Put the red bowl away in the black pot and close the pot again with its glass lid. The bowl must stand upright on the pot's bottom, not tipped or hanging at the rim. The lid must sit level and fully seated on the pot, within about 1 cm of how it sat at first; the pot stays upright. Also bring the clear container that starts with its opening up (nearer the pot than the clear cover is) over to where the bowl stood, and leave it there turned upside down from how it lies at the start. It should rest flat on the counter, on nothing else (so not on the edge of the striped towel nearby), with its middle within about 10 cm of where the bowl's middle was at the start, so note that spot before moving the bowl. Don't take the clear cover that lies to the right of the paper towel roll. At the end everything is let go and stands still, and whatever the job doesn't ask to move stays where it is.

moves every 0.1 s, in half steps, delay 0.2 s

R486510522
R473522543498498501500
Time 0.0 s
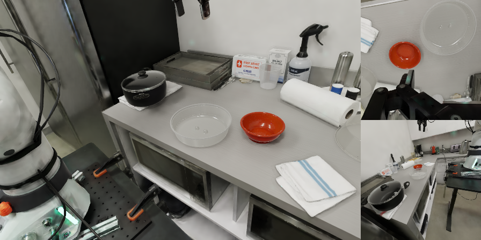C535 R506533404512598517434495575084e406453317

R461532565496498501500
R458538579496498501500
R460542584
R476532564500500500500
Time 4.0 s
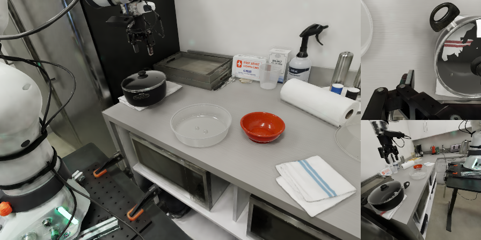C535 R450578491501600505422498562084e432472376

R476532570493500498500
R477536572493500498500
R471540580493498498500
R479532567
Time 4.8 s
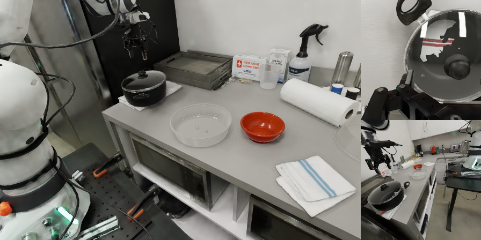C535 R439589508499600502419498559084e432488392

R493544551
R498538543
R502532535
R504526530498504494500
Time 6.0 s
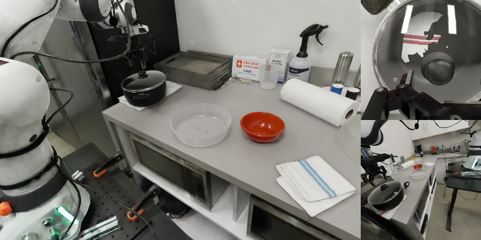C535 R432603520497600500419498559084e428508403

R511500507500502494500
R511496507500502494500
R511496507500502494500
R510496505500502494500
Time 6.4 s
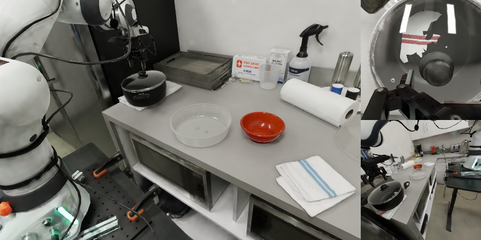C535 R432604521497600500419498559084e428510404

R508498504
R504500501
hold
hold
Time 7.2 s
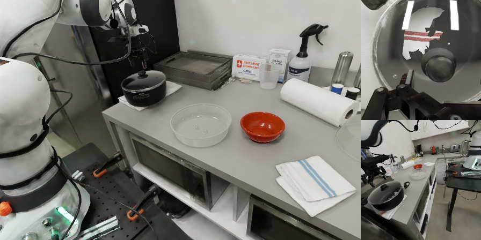C535 R433604522500600500420500560084e427511405

R505518502
R511538502
R510552503
R508558506
R503542509
R501522515
R502508516
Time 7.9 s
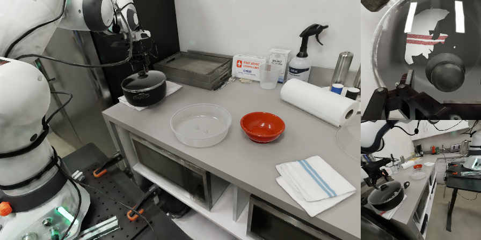C535 R435611520500600498420502560084e428515405

R499500515506498500500
R501498515504498501460
R500500513504498501460
R501502510504498501460
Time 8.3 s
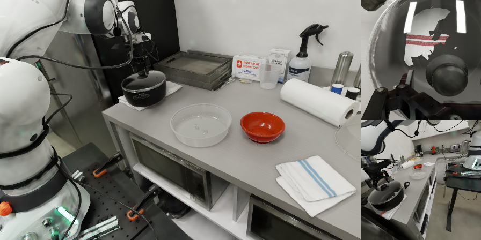C535 R435613521500600498420501560083e428517406

R500502506503498501460
R501502502503498501460
R500500500500498500460
R498500501500498500460
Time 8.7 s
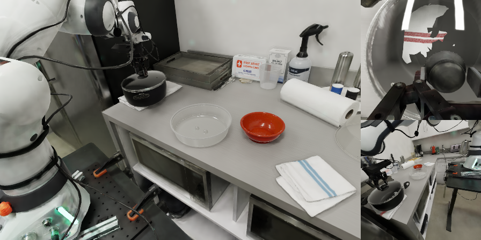C535 R435613522500600499420500560051e428517406

R498498501500498500460
R498474501500498500460
R498448501
R526424491
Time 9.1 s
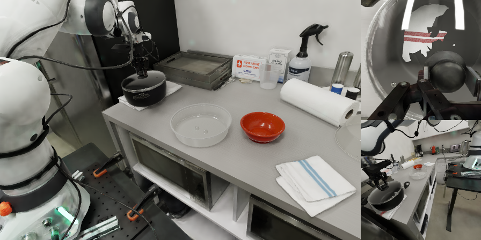C535 R435613522500600500420500560047e428517406

R555402481
R580410468
R593428452
R594452441493502505490
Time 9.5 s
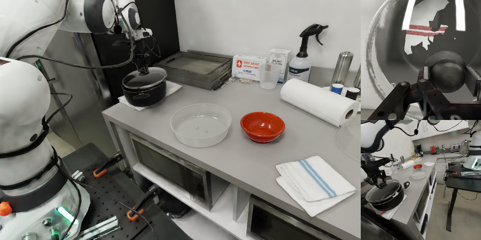C535 R439607524501600502419500559047e429515405

R567466444493502505490
R560470447494502506490
R559470452496502506490
R566466453
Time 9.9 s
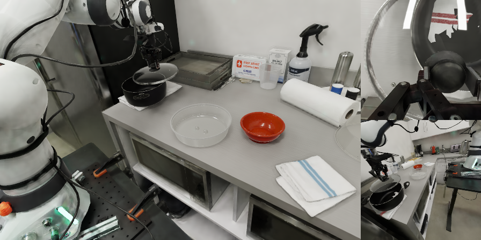C535 R454604519502600501419501559047e435511403

R554466460
R558466460
R562466459
R570466458
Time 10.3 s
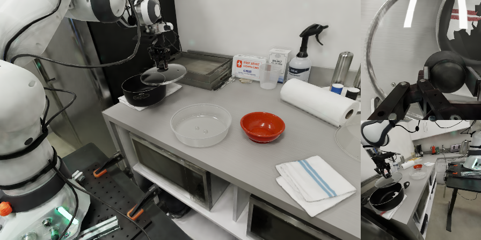C535 R466604515502600500420502559047e439509401

R557466463
R559466464
R561466464
R569466461
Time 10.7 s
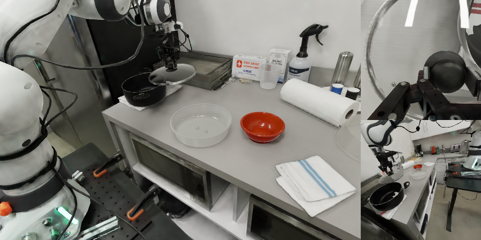C535 R477603510502600499420502559047e444508399

R556466467
R559478469
R560488471
R547490477
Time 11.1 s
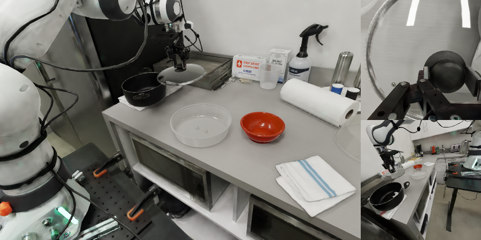C535 R489603506502600499419502559047e448508397

R533516484502502506490
R517538494504502505490
R504560501504502505490
R497574503504502505490
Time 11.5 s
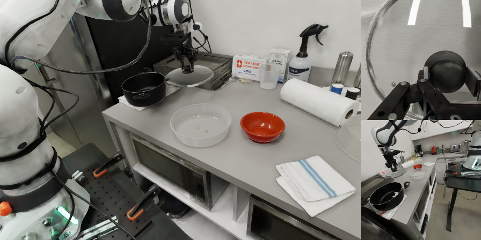C535 R497606502502600498419503559047e451510395

R495552504502502506490
R496552506
R499552509
R501554510
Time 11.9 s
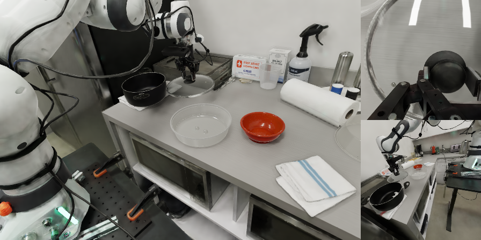C535 R497619501501600498419502559047e452516397

R502544512
R502538512
R501530515
R501522515
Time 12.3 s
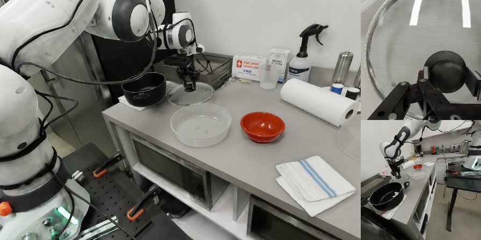C535 R497630500501600498419502559047e453522398

R501516515
R503504514
R503500514
R503496514
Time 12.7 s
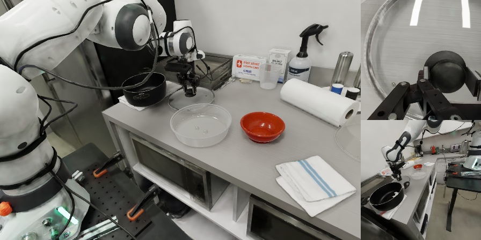C535 R497636500501600498419502559047e452527399

R502498512
R502494512
R502494512
R502494512
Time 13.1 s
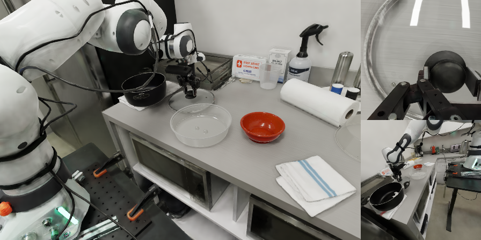C535 R497639500501600498419502559047e452530399

R501496510
R501498508
R500498506
R499496504
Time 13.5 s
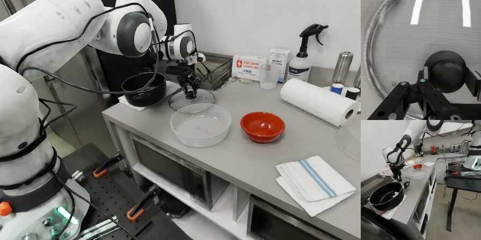C535 R497640501501600499419501558047e452531399

R499496504
R497496503
R497496503
R499496503
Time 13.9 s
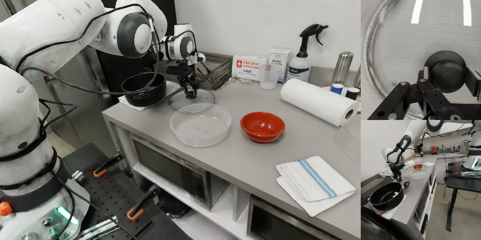C535 R497640501501600499419501558047e452532399

R499494503
R499494503
R498494501
R498494501
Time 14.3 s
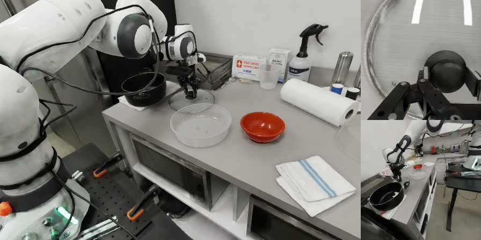C535 R497640502500600500420500559047e452532399

R500494500
R500494500
R499496498
R499496496
R499498496
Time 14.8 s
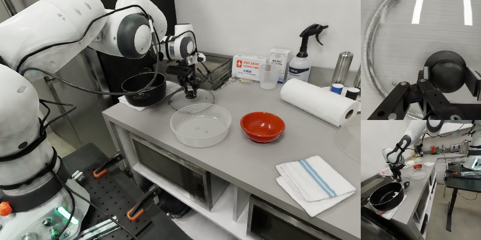C535 R497640502500600500420500560047e452532399

R499498496
hold
hold
hold
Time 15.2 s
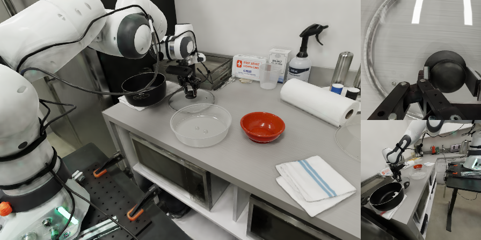C535 R497640502500600500420500560047e452532399

R500498500500500500525
R500498500500500500525
R500498500500500500525
R499500496500500500519
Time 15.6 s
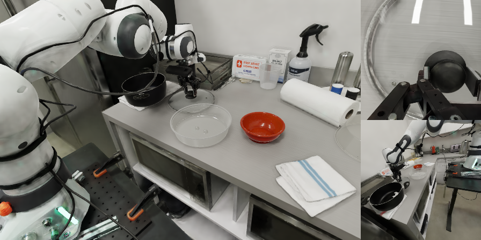C535 R497640502500600500420500560050e452532399

R497476492498500501511
R496450489
R518422460
R537404432
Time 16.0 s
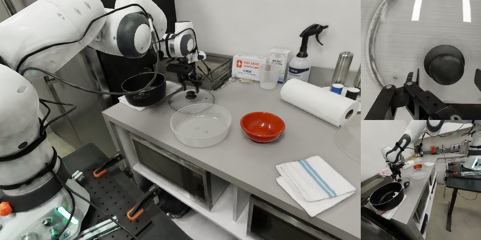C535 R498637503500600500420500560072e452530399

R552424407499500503468
R558450393499500504468
R552476395502500506470
R531496419504498505479
